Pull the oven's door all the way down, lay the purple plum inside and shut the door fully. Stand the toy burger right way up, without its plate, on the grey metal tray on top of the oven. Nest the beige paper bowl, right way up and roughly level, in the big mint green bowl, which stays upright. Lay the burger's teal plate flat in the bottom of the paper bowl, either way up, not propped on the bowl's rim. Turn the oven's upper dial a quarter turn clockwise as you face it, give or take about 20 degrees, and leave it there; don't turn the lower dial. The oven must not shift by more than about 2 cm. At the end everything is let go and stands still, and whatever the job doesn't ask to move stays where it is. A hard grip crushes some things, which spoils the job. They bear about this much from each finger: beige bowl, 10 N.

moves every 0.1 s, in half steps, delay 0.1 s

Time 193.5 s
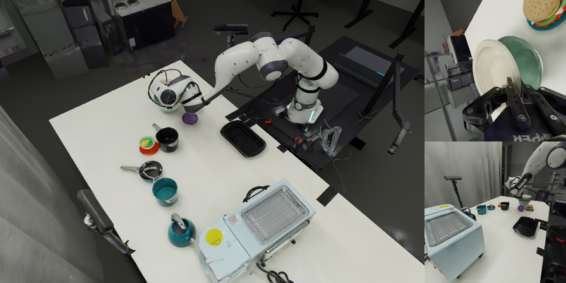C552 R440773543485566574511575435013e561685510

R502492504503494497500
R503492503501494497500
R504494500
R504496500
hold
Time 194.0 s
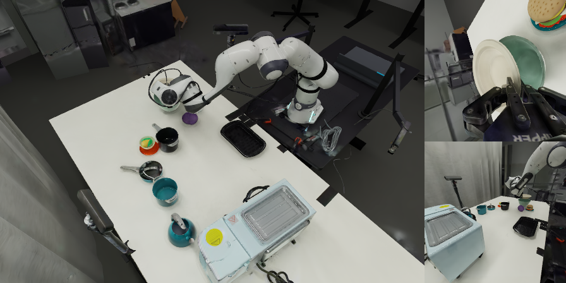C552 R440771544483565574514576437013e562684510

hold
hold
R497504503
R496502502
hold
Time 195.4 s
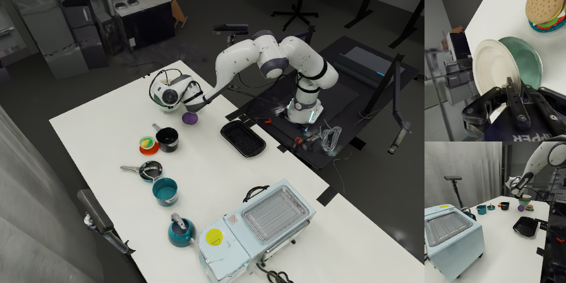C552 R441774543483567572515574435013e562683511

R502554495476502495500
R502546495483502496500
R503544492490502497500
R503536492495502498500
R503530492
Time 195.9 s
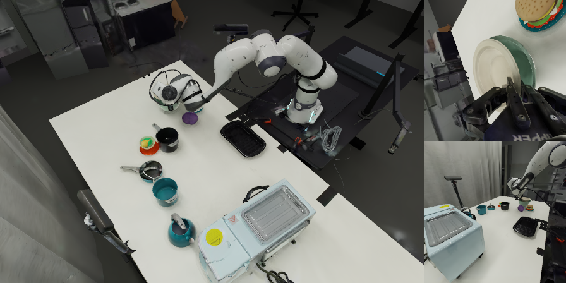C552 R441781543484573566517568429013e560684514

R504524494
R503518497
R503514497496504500509
R501512497497502499508
R498508501497502499507
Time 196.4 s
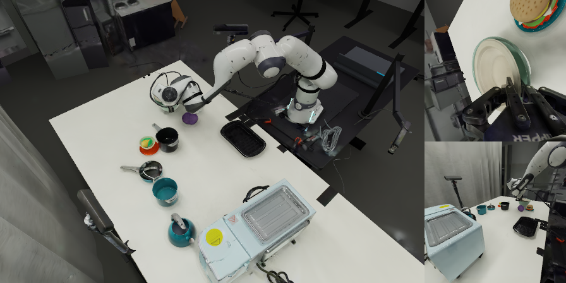C552 R441783542486575565516566427022e560685514

R496504502
R495500504
R494498502
R494498502
R496498500
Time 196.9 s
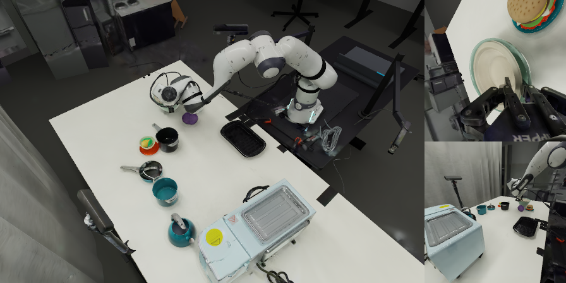C552 R441784542486575564516566426021e560685514

hold
hold
hold
hold
hold
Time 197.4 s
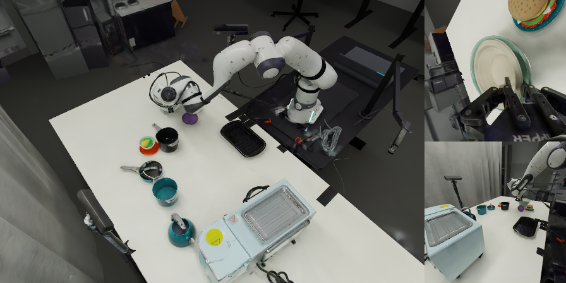C552 R441784542486575564516566427021e559686513

R504488490
R507476480
R511462468
R516452461
R523440460
R528430463
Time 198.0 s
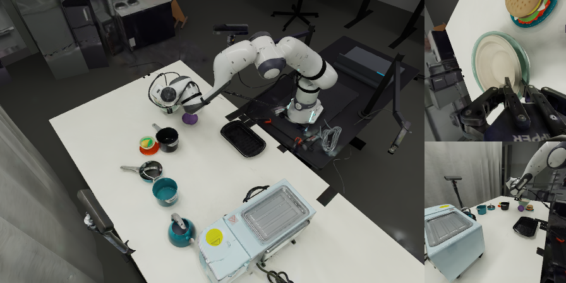C552 R440780537484575564516566427021e560684512

R533416469501506497500
R537404474498508496500
R551406492488516496540
R565410510478522494540
R587434533465534495540
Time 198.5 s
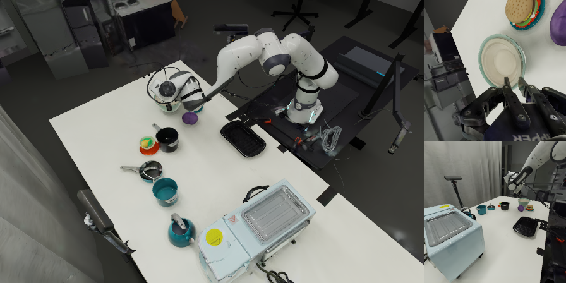C552 R442766532487578561512563423032e565678513

R607456551457542496540
R632488563445552499540
R648510567438560502537
R646538557436564507529
R639558545436568513520
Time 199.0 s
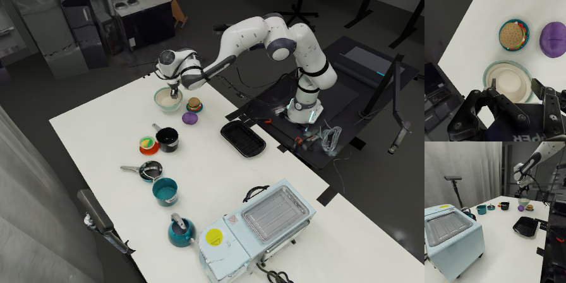C552 R458764545502594534485534407077e571666522

R621572526445566514511
R604580511451562513500
R583568496463550511500
R565552491473540509500
R550526484483526505500
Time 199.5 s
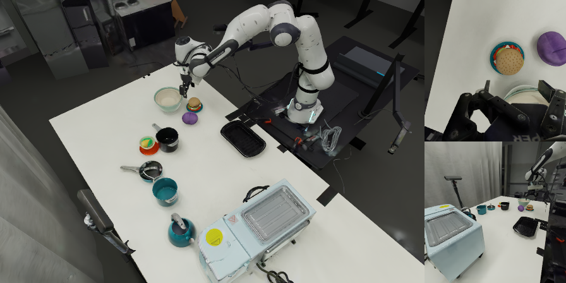C552 R471779552502600505453505412088e576660532

R537504480491518504500
R528492480494510502500
R526486479496508502500
R525488481496506502500
R524490486498506501500
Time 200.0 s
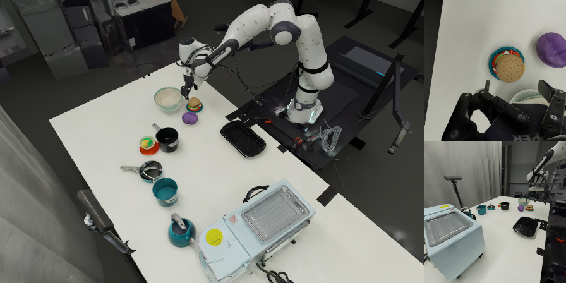C552 R473780551500600501448501415088e577658533

R523492488
R519494494
R512498502
R504500505
R500502506
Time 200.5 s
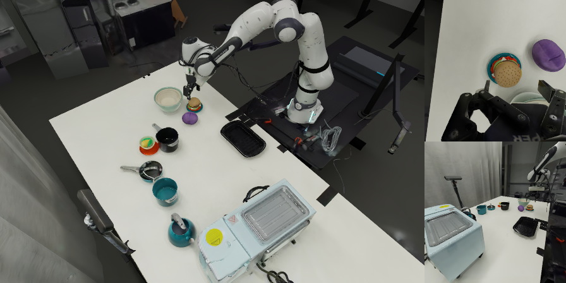C552 R476779549500600499446499416088e580656533

R496504506
R495504504
R494502502
R494502502
R494502502
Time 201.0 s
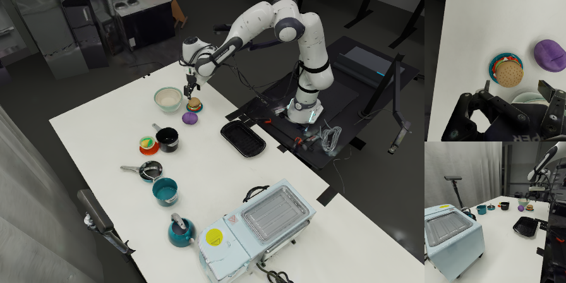C552 R476779549500600500446500416088e580657533

R496502500
R496502500
R496502500
R494520500
R494538502
R494564502
R494584502
R494598500
R496602500
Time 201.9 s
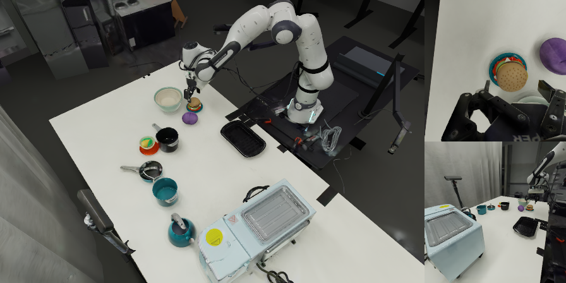C552 R476789550500600502447502415088e576660533

R495588498
R493572499
R492542497
R490520497494500500500
R490504497494500500500
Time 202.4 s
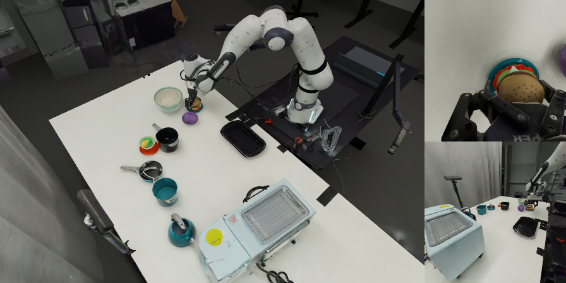C552 R476802551501600503446503416088e570666533

R490498497494498502500
R492498497494498500500
R496500495494498500500
R497500497
hold
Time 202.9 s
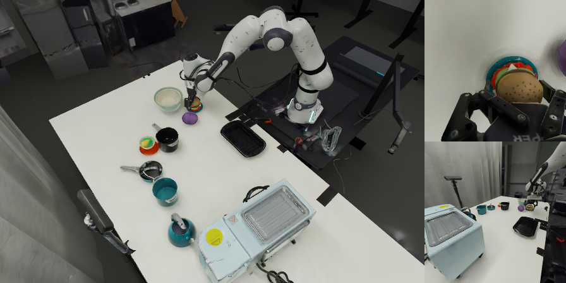C552 R475801550500600501446501416088e569666533

hold
hold
hold
hold
hold
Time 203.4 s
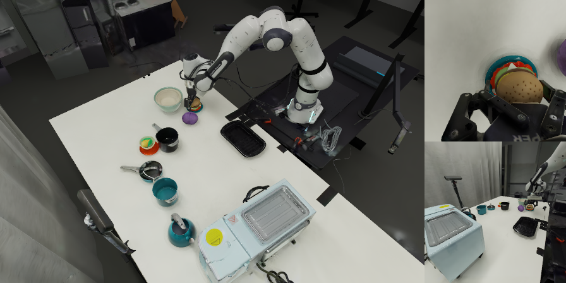C552 R475802550500600500446500416088e569666533

hold
R504500498499500498460
R502500499500500500460
R502500499500500500460
R502502499500500500460
R504502500500500500460
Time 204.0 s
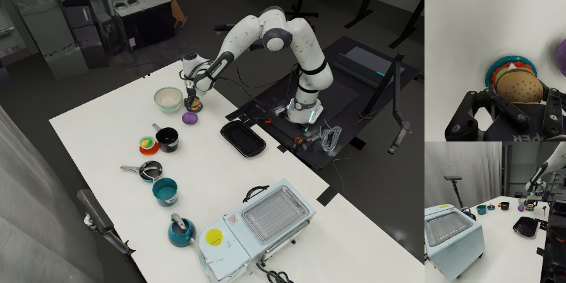C552 R475801550500600500446500416076e569666533

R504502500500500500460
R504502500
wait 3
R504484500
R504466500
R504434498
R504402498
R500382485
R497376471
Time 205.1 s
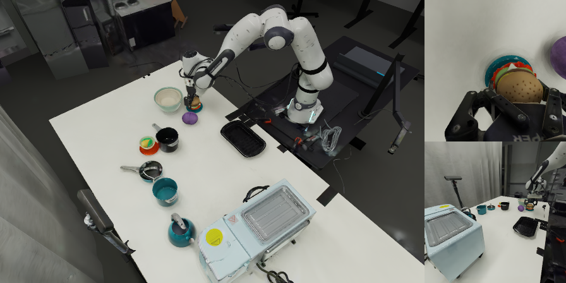C552 R475795549500600498446499416076e572663533

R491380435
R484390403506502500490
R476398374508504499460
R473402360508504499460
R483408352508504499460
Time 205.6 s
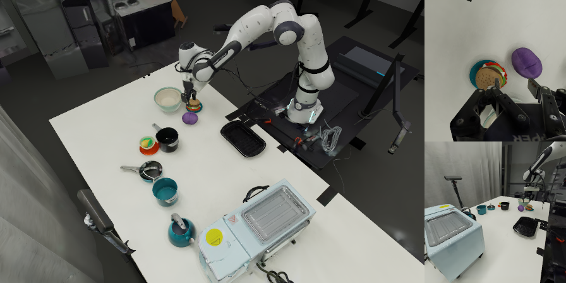C552 R472776529500600496448497415051e578658529

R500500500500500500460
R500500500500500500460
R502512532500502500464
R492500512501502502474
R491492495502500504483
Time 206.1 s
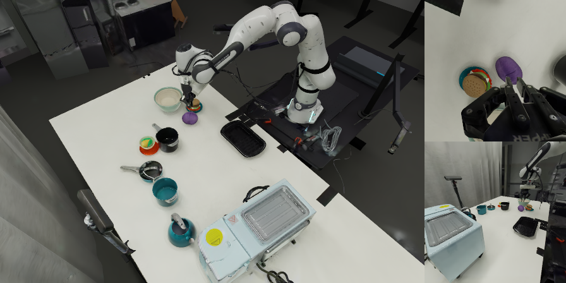C552 R472774524502600496448498414012e579657527

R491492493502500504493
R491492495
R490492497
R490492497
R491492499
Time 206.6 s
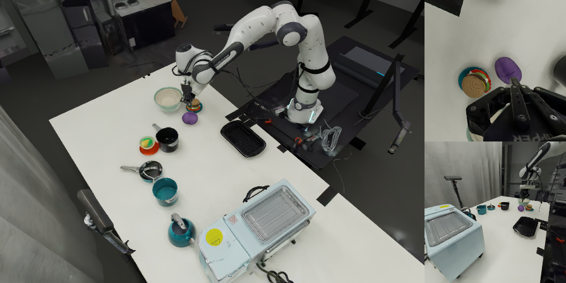C552 R472774523502600496449497414000e579657527

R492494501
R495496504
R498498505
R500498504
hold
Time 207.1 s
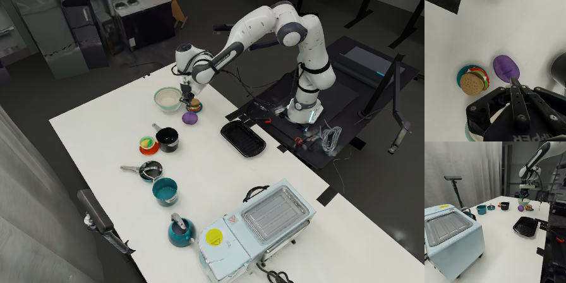C552 R471773523501600496449497414000e579657527

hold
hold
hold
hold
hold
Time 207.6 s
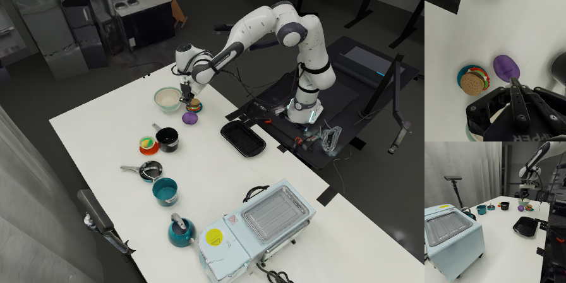C552 R471773523500600496448497414000e580657527

R505502513500508504540
R509504522501518508540
R519508542500534515540
R531512554498546520540
R543514569496560528540
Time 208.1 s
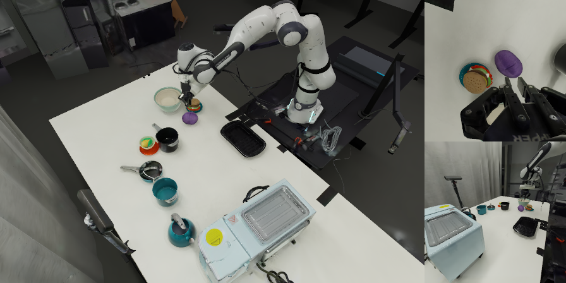C552 R469774528493600498437494422030e582656527

R553516578494570533540
R557514572491570532540
R558512563491566530540
R550508544490552523532
R541504531490540519522
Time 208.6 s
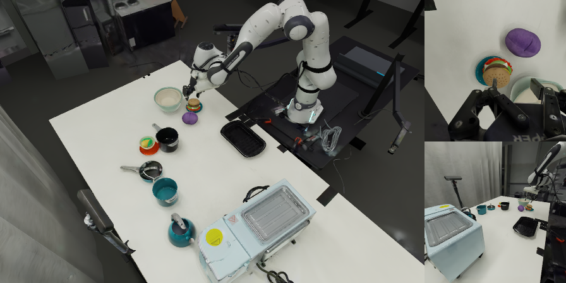C552 R475777543473596504414478454074e588651529

R529500514492524512513
R521498504494514507500
R514498498494506502500
R511498495
R509498496
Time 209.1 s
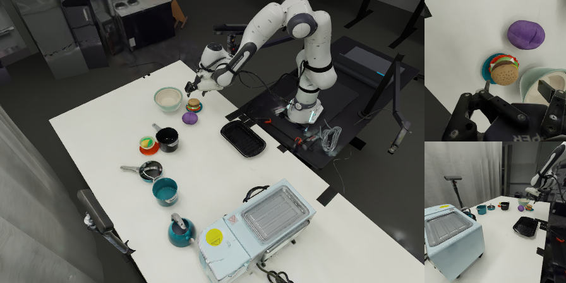C552 R477777546469595505411473463088e590650530

R509498496
R507498497
R506498498
R504498498
hold
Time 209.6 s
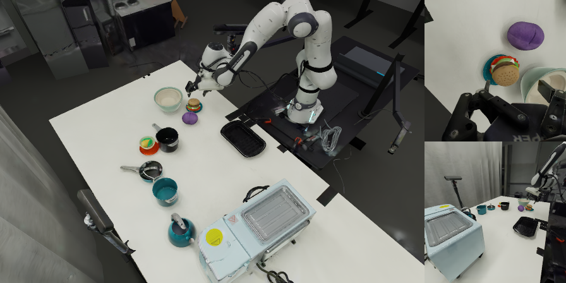C552 R479777545469595503411472465088e591649530

hold
hold
hold
hold
R494516500
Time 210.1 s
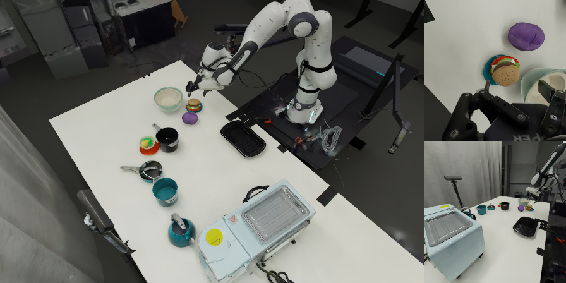C552 R479777545469595503411472464088e591649530

R489530500
R484550502
R477568507
R470582512
R465586514
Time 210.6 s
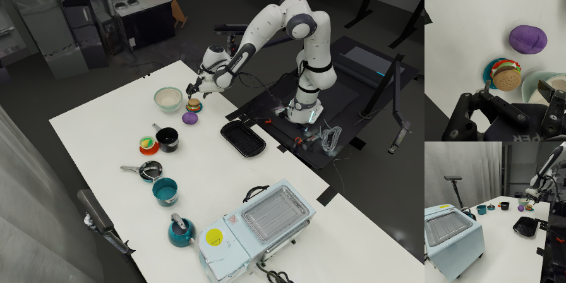C552 R479783544468595502411471464088e587652529

R458588513
R455586512
R457578511
R459570510
R465550510
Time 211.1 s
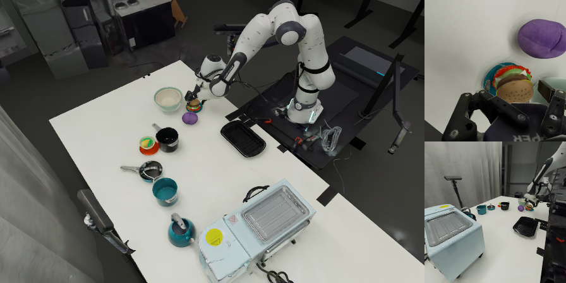C552 R476796545469595503411472463088e578658529

R471532508
R476520505
R480514504
R482512503
R484514504
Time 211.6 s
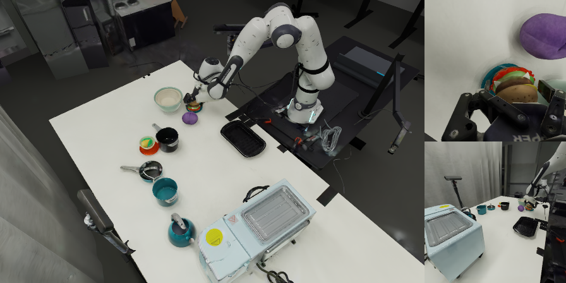C552 R474798545468595503411472463088e575661529

R487514505
R491512504
R494508502
R497502499
hold
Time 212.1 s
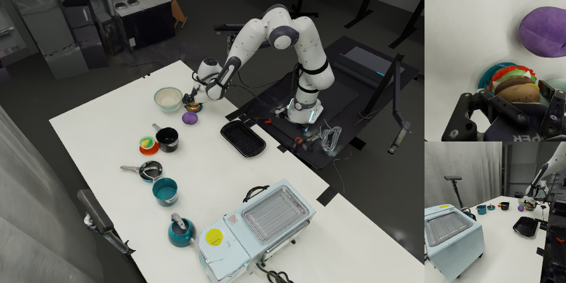C552 R472800546469595503411472464088e573662529

R501496497
R504496498
R504496498
R504496498
R504496498
R504496498
R504496498
R504496498
R504496498500500500460
R504496498500500500460
R504498498500502500460
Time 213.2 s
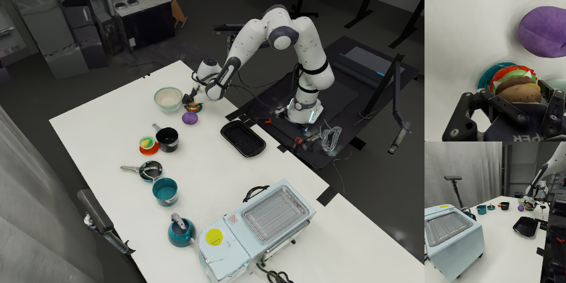C552 R471800546468595503411472464077e573663529

R506500498500500500460
R506502500500500500460
R506502500500500500460
hold
hold
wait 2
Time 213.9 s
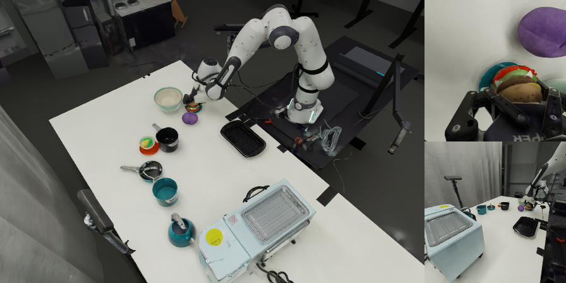C552 R472800546468595503411472464076e574662529

R502482499
R500462500
R498430501
R498404501
R499394483502498499490
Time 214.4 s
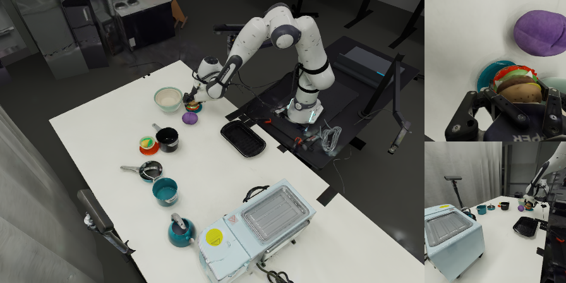C552 R471794546467594503412470463076e577659528

R498392464503494497490
R494400422506488498490
R487406389507482497490
R483412362510478498490
R478414351510474498490
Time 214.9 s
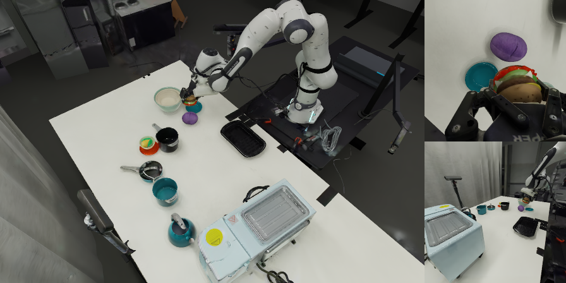C552 R469775529466594501417470453076e587652524

R485418346513474499490
R492422348513472501490
R510430349516472502490
R522436348516472502490
R537442349516474502490
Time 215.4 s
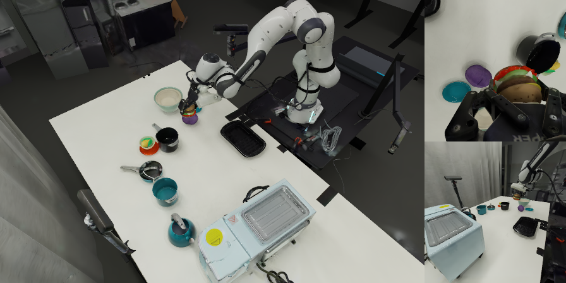C552 R471763496464593498430472434076e595649519

R544444348516474502490
R551448350517474504490
R553450351517474504490
R557454349517474504490
R559456348515474505490
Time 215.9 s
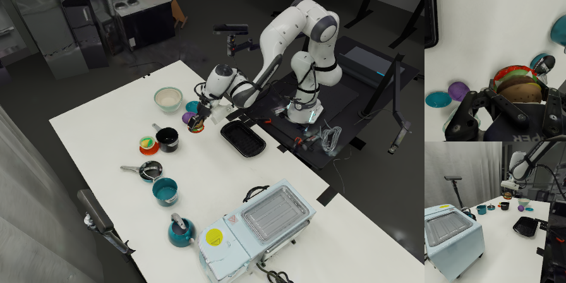C552 R484755463464593497446476419076e602647516

R562458349516474507490
R562460349516474507490
R563462349516474507490
R563462349516474508490
R563464347516476508490
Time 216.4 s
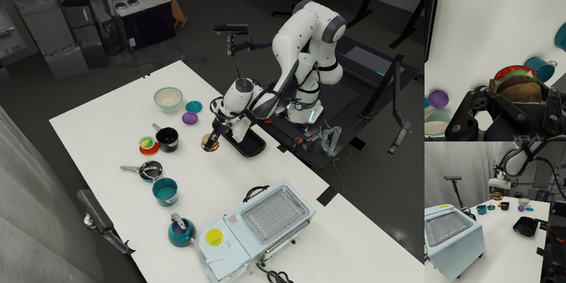C552 R501749433463593494466480408076e607647511

R562468345517476510490
R560472341517476510490
R560476339517476510490
R562478341517476510490
R564480340515474511490
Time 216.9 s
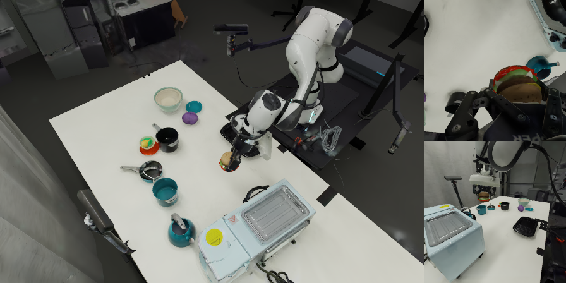C552 R521743404463593492486486402076e610649503

R570480344515472511490
R576480348518470512490
R585482364518472512490
R591486379516472513490
R595490400513474512490
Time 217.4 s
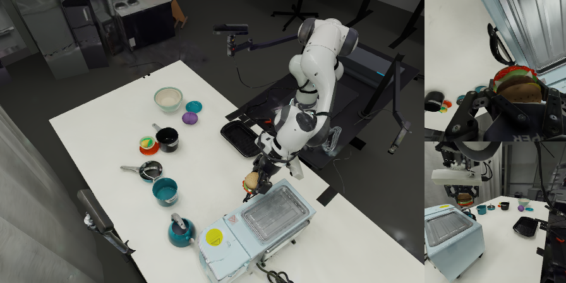C552 R543739378463592490507492401076e613653493

R596492418513476512490
R578502438513480512490
R561510449511484511490
R531538464508490510490
R504560472506496510490
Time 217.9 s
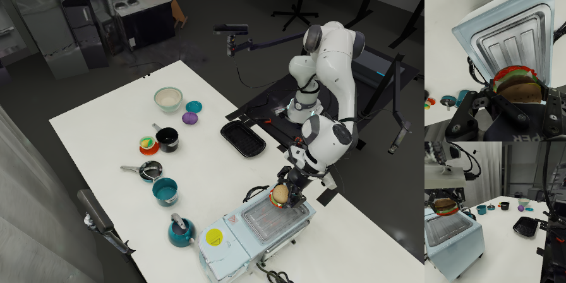C552 R564740367463592488521496402076e617656488

R484568481506500508490
R476570484504502509490
R475558482499502509490
R475546482497504510490
R474530485495504509490
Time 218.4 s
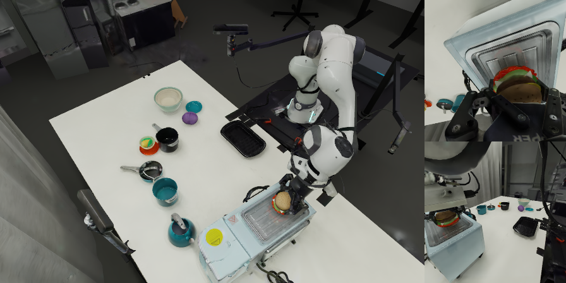C552 R566751366463592492524501403076e617658485

R474516485495504509490
R475508486495504509490
R473506487495504509490
R473506487497504508514
R474504489497506508512
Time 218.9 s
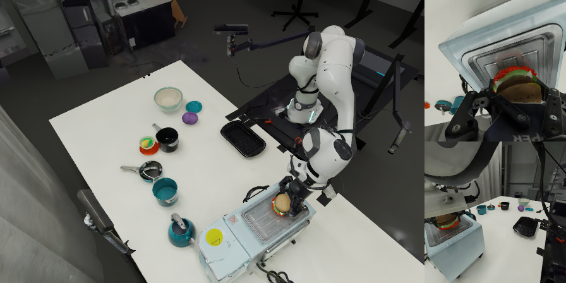C552 R565752366462592491524500403076e617659484

R477506490497504508512
R485506489498504505506
R492504490
R497502493
R500498494
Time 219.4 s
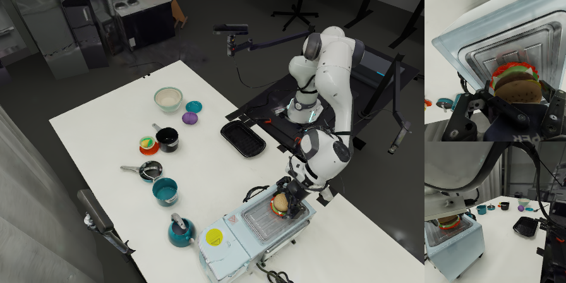C552 R562753365459591491521500402088e617660483

R500496496
hold
hold
hold
R502500504
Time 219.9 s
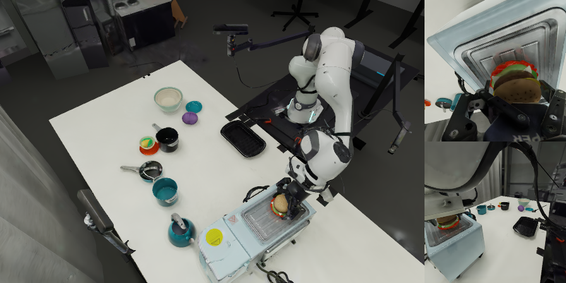C552 R562753364459591490521499402088e617660483

R502500504
R502500504
R502500504
R502500504
R502500504
R509484505
R516468507
R529436508
R540408514
R545388520500502494500
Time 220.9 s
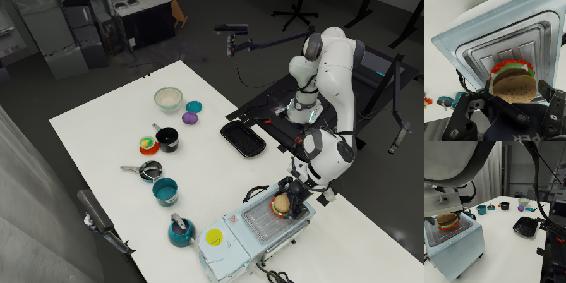C552 R564747364458590491521500402088e618659484

R546380527499504487500
R528398532498514473460
R511416532496520463460
R485442537492532449460
R463460537488540440460
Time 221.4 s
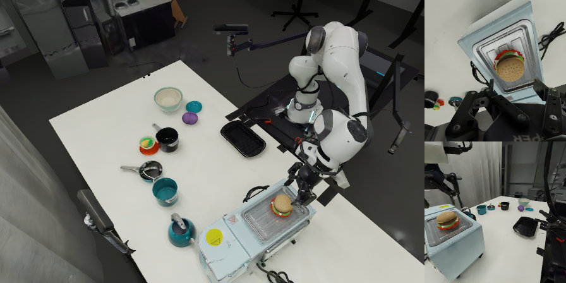C552 R568729368469595494508496400066e618655489

R449480538484548433460
R441492539478552431460
R440506538476554430460
R440516538474556431463
R445526535472560432472
